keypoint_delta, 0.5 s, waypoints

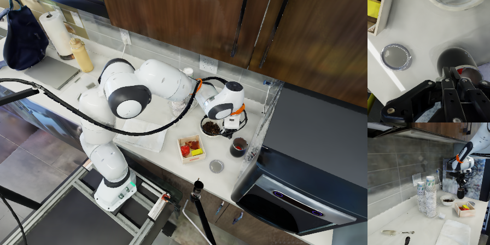R 243 943 565, 12 99 -9, 80 -4 60, 7. Camera 1106, 0 82 57, 100 0 0

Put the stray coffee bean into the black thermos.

R563530485499500505490501495
